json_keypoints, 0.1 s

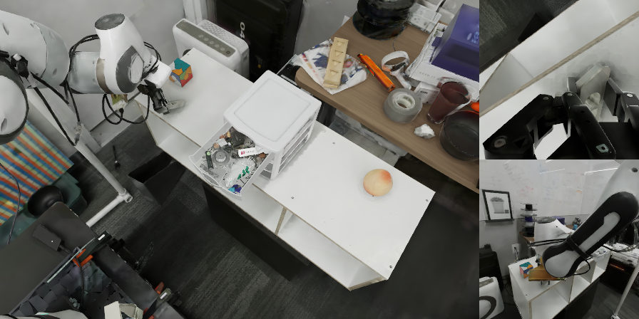R 595 330 13, 11 -8 -99, 55 84 0, 34. Camera 295 -266 848, 34 31 -89, 66 -75 -1
{"arm": {"points": [581.5, 339.1, 131.9, 580.4, 307.4, 13.0, 609.7, 352.5, 12.9]}}

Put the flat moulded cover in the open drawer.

{"arm": {"points": [577.7, 313.4, 174.5, 585.9, 295.7, 55.6, 596.6, 313.1, 55.6]}}
